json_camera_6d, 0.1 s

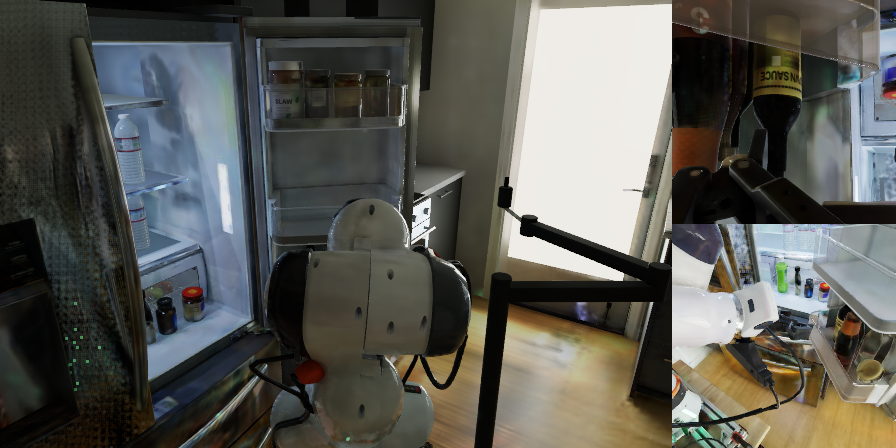R 5 151 1184, -46 22 86, -84 20 -50, 78. Camera 789, 0 -94 -34
{"arm": {"position": [0.005, 0.151, 1.184], "rotation": [0.285, 0.954, -0.092, -0.840, 0.202, -0.503], "gripper": 0.078}}

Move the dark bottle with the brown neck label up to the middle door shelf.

{"arm": {"position": [0.042, 0.150, 1.197], "rotation": [0.235, 0.957, -0.171, -0.905, 0.151, -0.398], "gripper": 0.078}}
